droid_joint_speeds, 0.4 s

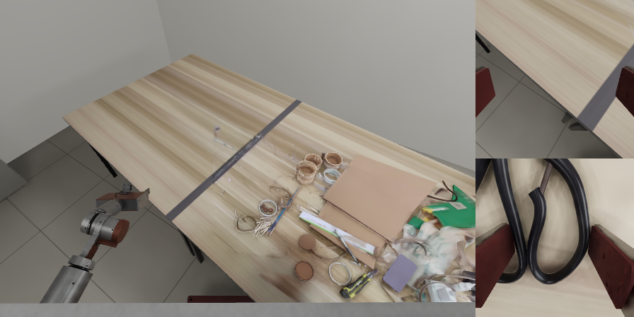R joints 73 -56 -111 -81 28 55 43, 62 -459 15, 0 0 -100, -47 -89 0, 52. L joints -81 -90 102 -101 15 45 -19, 557 421 241, 75 1 -66, 2 -100 1, 84. Torso joints 308. Base. Camera 65 1 1042, 64 0 -77, 0 -100 -1

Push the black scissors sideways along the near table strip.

[-0.06, 0.02, 0.05, -0.19, -0.03, 0.12, 0.10, 0.87, 0.00, 0.00, 0.00, 0.00, 0.00, 0.00, 0.00, 0.00, 0.000, 0.000, 0.000, 0.000]
